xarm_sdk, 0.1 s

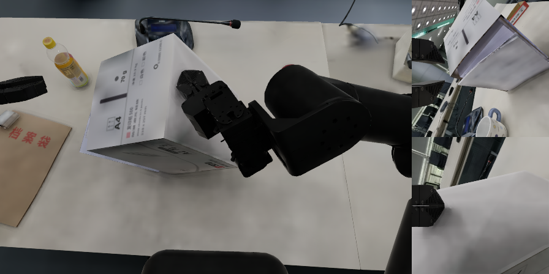R 452 48 359, 75 35 -55, -51 84 -17, 0. L 458 386 323, 43 -85 -29, 67 52 -53, 31. Camera 149 -10 848, 33 4 -94, 2 -100 -3
right.set_servo_cartesian([451.5, 48.1, 359.1, -163.4, 54.7, -135.0])
right.set_gripper_position(0)
left.set_servo_cartesian([457.5, 386.3, 322.7, -119.1, 52.8, -177.4])
left.set_gripper_position(241)

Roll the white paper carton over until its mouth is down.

right.set_servo_cartesian([450.8, 68.0, 360.3, -163.0, 53.4, -132.4])
left.set_servo_cartesian([449.6, 404.0, 315.1, -126.3, 56.2, -182.9])
left.set_gripper_position(250)
